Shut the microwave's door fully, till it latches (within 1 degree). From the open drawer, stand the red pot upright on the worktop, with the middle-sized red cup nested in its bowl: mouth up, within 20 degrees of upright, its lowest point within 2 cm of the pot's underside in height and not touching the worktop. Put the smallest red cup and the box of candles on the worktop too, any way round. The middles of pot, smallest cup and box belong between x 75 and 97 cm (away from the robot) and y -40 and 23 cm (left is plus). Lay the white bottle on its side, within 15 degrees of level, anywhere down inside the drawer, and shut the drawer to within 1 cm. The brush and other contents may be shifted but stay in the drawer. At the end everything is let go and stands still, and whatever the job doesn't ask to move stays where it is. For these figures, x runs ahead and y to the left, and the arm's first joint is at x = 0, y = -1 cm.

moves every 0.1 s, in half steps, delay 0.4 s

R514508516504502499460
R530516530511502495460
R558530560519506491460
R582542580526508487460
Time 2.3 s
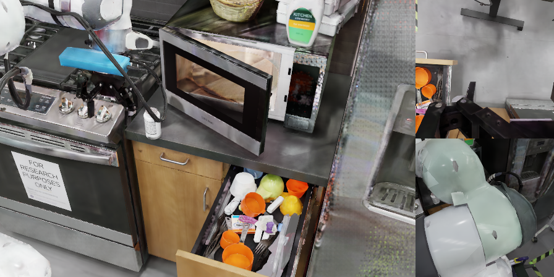C540 R443660451490596473405498531088e402580361

R606554599532510484464
R620562611535510482474
R627566618537510481484
R629566620537510481493
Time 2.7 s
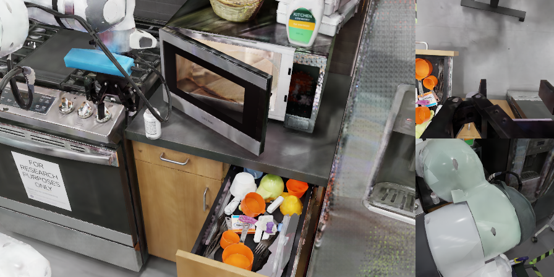C540 R447662456492597479405499532060e403580362

R629566622537510481500
R627564622537508481500
R626560626539508481500
R628558630539508481500
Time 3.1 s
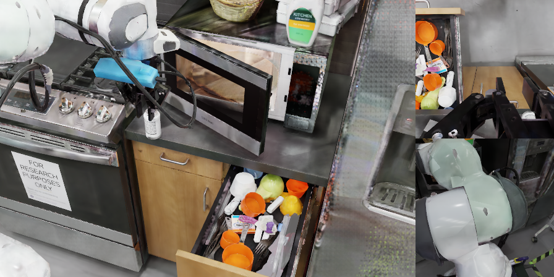C540 R463671473500600499407500538029e407581370

R629558635541508483500
R631558637541508483500
R631558635541508483500
R631558635539508481500
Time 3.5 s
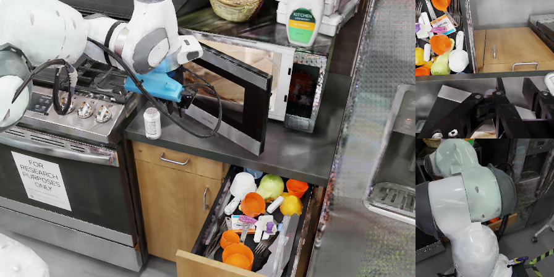C540 R481681490511598518410502543029e414583380

R617548623532506484500
R602536613528502488500
R589518601521498491500
R584504594519496491500
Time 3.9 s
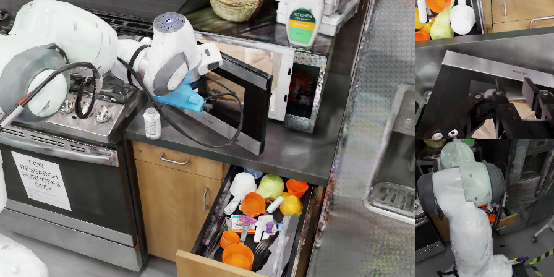C540 R501691510523589539413501549029e424591395

R580494594517494492500
R576492595517494492500
R577494601517492492500
R580496608517492490500
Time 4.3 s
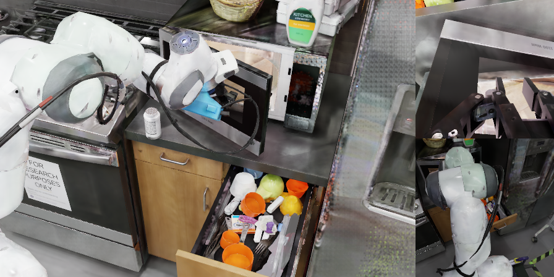C540 R514697523528583548414500550029e433600406

R582498612519492491500
R584500612519492491500
R572500596517492492500
R562500581515494494500
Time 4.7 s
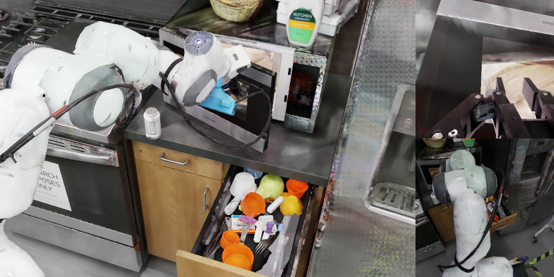C540 R522696532530579553413500549029e439608411

R543500556511494495500
R527496538506496497500
R517494524
R510492515
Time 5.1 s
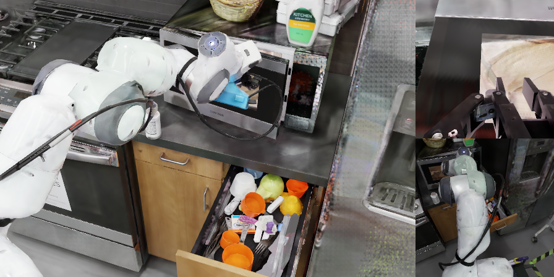C540 R531696545532574560412500547029e445620417

R506494513
R503496510
R503498508
R501498506
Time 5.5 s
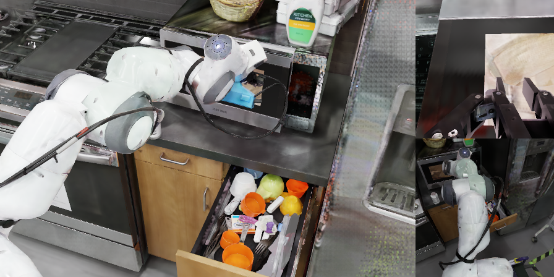C540 R535696549533571562411500546029e448626420

R502498512
R504498517
R506498519
R507498523
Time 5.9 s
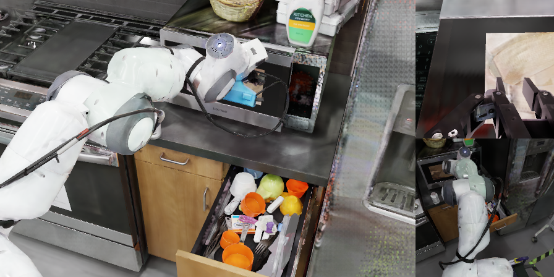C540 R536696550532571562411500545029e448627420

R507498523
R507498525
R507498525
R507498525
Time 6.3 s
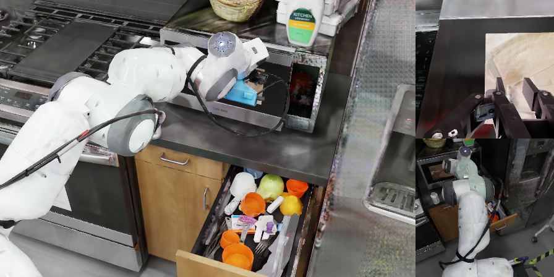C540 R536696551531572562410500544029e448629420

R507498525
R505498525
R505498525
R505496523
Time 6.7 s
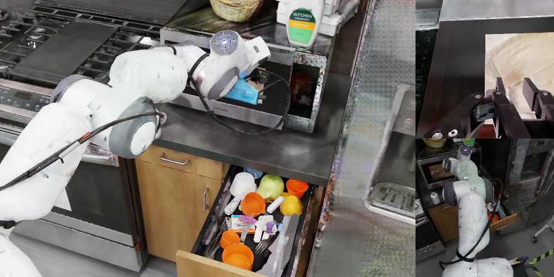C540 R537696552530572562410499544029e449630421

R503498523
R503498521
R503498521
R502498518
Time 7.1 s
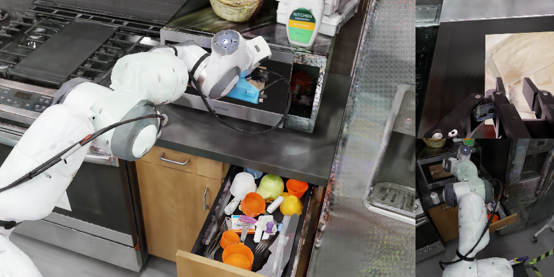C540 R537696554530572563410499544029e449633422

R500500500500500500500
hold
hold
hold
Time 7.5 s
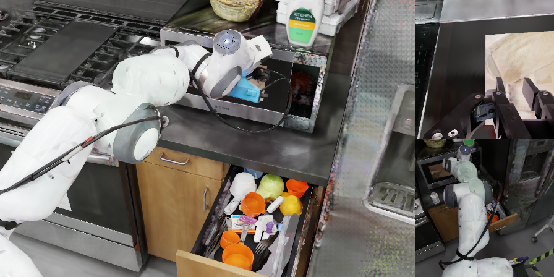C540 R538696555530572563410499544029e450635423

R496510481498500500500
R491520460494502501500
R482540423488502502500
R473556387483502506500
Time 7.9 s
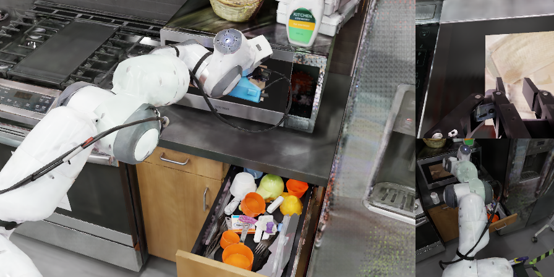C540 R538696555529572563410499543029e450635423

R462568350477502507500
R451572322473504508500
R444574305470504510500
R435574295470504510500
R434572289470504510500
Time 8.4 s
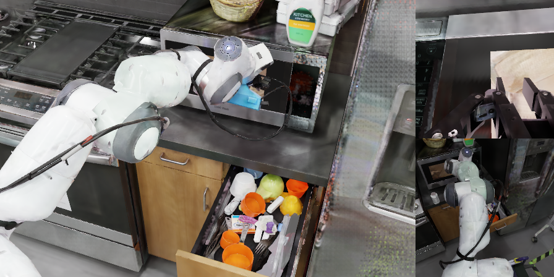C540 R538704547528575559410499544029e450630420

R434572287471504508500
R434572287471504508500
R436572289471504508500
R438570290471506508500
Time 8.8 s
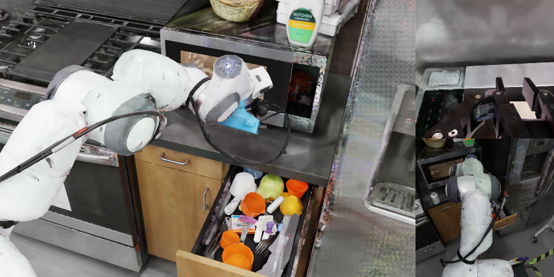C540 R534715528526582551411501545029e450620413

R439568292471506506500
R441566294471506506500
R441566296471504506500
R442564298471504506500
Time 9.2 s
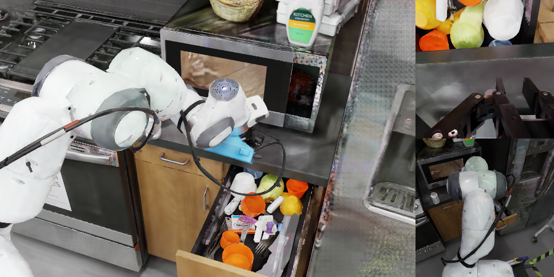C540 R528730500521590537411502546029e448611406

R444562301473504506500
R448554319475504505500
R452546336477502503500
R459528369484502502500
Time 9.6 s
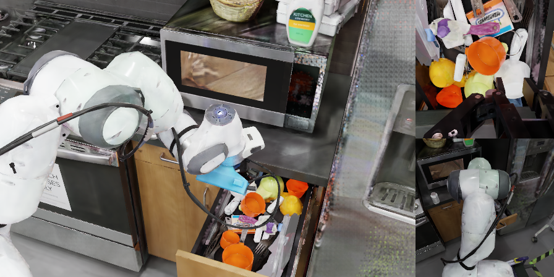C540 R522741478518595526412504547029e447607403

R465516398488502500500
R473500430492500499500
R478488451
R483484461
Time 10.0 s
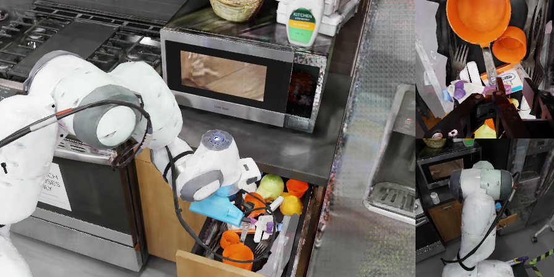C540 R517753456515598514412507548029e447606401

R484482466
R484482468
R484482466
R484486470
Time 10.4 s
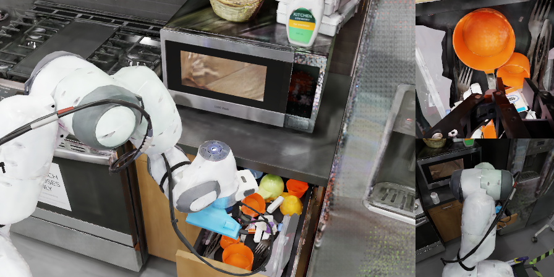C540 R515756449514598511412508547029e448605400

R483490476
R486498486
R491502495
R496504501
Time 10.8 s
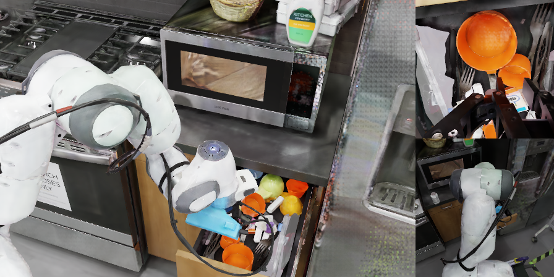C540 R515754447515598511412509546029e447604399

R501506506
R503504506
R505504507
R505504505
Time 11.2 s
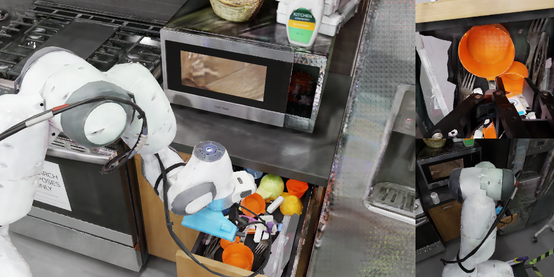C540 R513753444515598510412509547029e445602398

R506504503
R506504503
R506504503
R506504503
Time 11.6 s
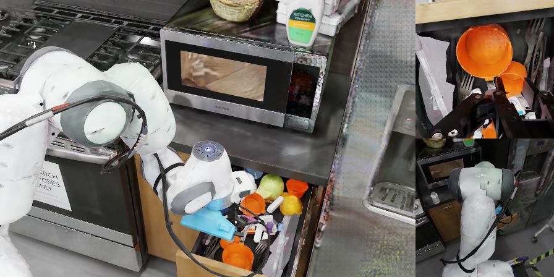C540 R513753444515598510412509547029e445602398

R504504503
R504506503
R502504500
hold
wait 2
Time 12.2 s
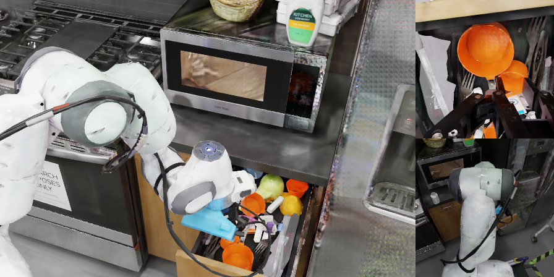C540 R513753445516598510412509547029e445602398

hold
R497518496500494500500
R495536491500488500500
R492560487500480500500
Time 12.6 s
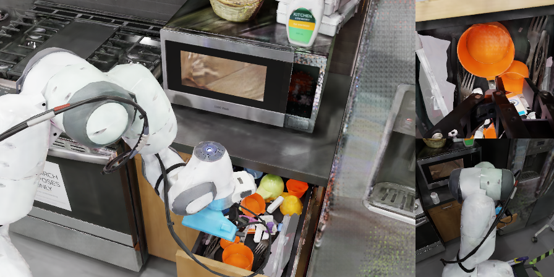C540 R514754445515598510412509547029e446603398

R490578483500474500500
R494574485500478500500
R497564490502482500500
R501552496502488500500
R500544500502492500500
R498538500502494500500
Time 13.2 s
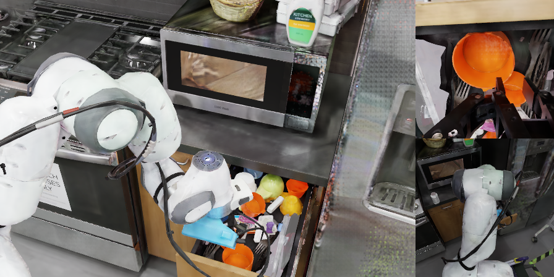C540 R512761443515598510409510541029e450607399

R494536497
R496524499
R498514500
R502504502
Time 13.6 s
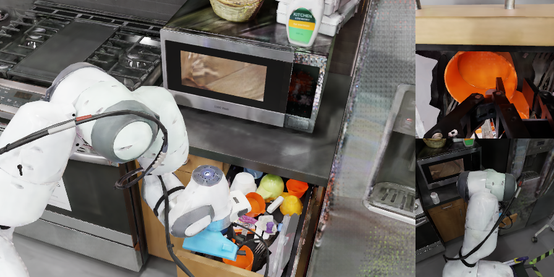C540 R511769441514599510408510537029e454613401

R502498502
R502498502
hold
hold
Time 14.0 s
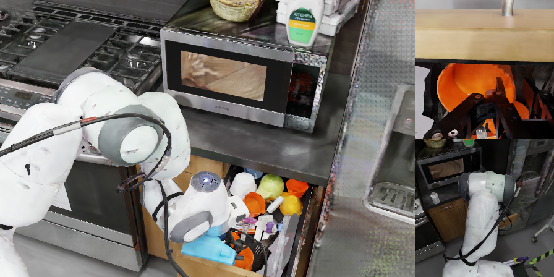C540 R510773440514599509408510537029e456615402

hold
hold
R498498502500500500470
R498498502500500500470
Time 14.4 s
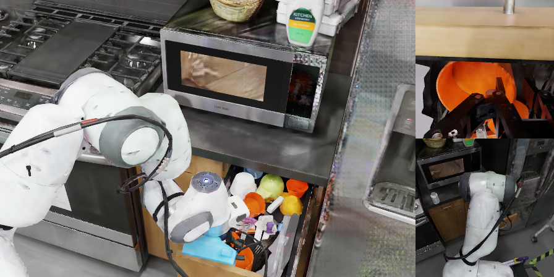C540 R511773441514598510407510536029e457616401

R498498502500500500473
R498498500500500500484
R498498500500500500493
R498500498
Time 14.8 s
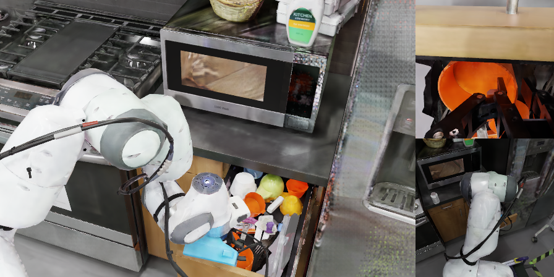C540 R511773441514598511407509535021e457616401

hold
R500478500
R502458502
R501422508
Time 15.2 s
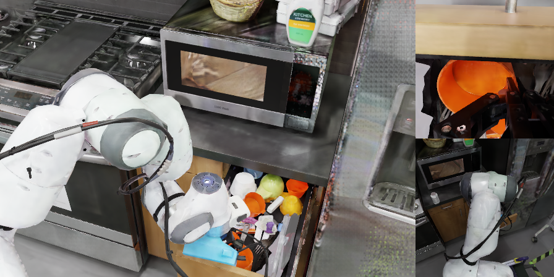C540 R511773441514598511407509535004e457615400

R498390512
R488366527
R481352540497502504496
R469346564497506506496
R461348581495510505496
R464360604495510505496
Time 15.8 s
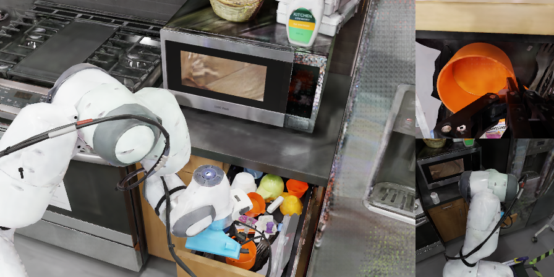C540 R514763444515598513407510534004e452609398

R475374622495510505496
R495402639496512503496
R512428647496512503496
R529460655496512503496
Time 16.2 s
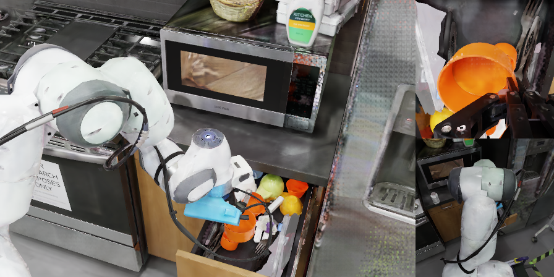C540 R510742456514598513407509535004e442599396

R541484663494512503496
R552504670494512503496
R557516677494512503496
R558520681494512501496
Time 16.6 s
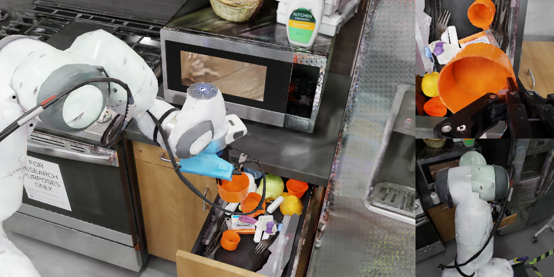C540 R508728475513598513407507536004e435597399

R558520685494512501496
R555518673494512501496
R551518662494510499496
R545524633494510497496
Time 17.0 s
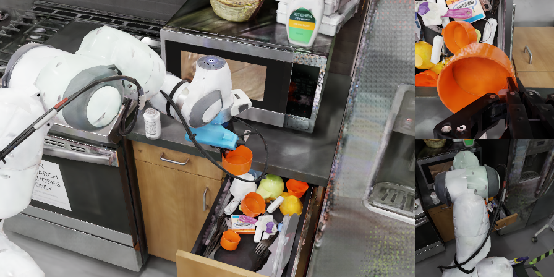C540 R513726499512598513408506539004e439607409

R541526613497508496496
R535530585499508494496
R526540558499506494496
R514546532499506496496
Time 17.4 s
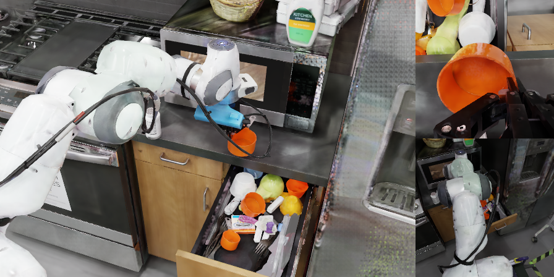C540 R518729522509599510409504542004e444628422

R508544517499506496496
R506526515499506496496
R506508515499504494496
R506498515501504494496
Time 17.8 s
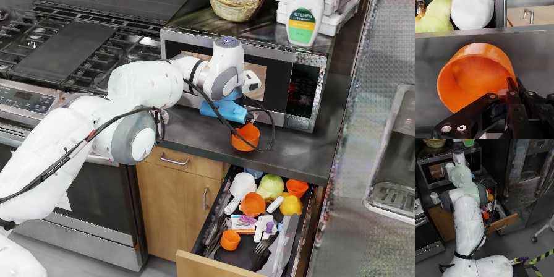C540 R522734531509599510410504543004e447644427

R506498515501504494496
R506498515501504494496
R506498515501504494496
R506498515501504494496
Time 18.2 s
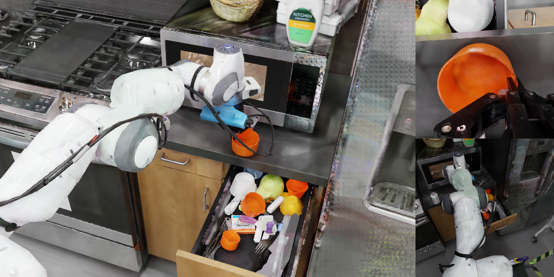C540 R522738531509599509410504543004e448649428

R506498515501504494496
R506498515501504494496
R506498513501502494496
R506498513501502494496
R506498513501502494526
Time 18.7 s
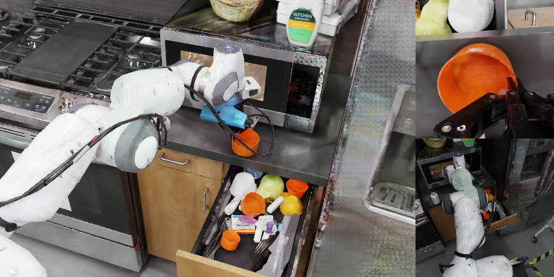C540 R522738531509599509410504543004e448649428

R506498513501502494526
R504498513501502494524
R503500508501502496514
R499502504498504498505
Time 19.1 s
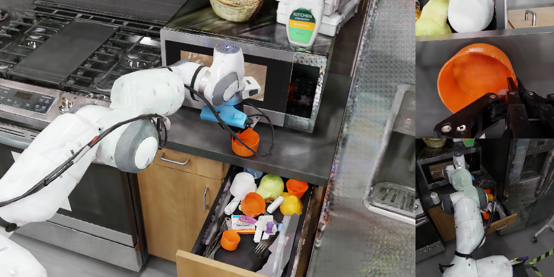C540 R522738531509599509410505543005e448650428

hold
hold
hold
R499500496
